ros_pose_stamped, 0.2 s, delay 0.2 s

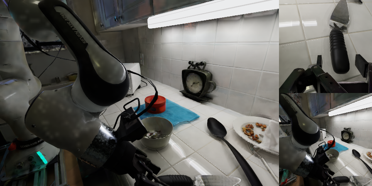R 321 -492 44, 62 -35 -71, -29 -93 21, 61. Camera 168 -686 395, 46 80 -38, 85 -53 -8
pose: {position: {x: 0.3210, y: -0.4922, z: 0.0439}, orientation: {x: 0.918, y: -0.101, z: 0.352, w: 0.151}}
gripper: {position: 0.0614}

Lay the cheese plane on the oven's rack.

pose: {position: {x: 0.3225, y: -0.4976, z: 0.0385}, orientation: {x: 0.917, y: -0.097, z: 0.358, w: 0.148}}
gripper: {position: 0.0622}
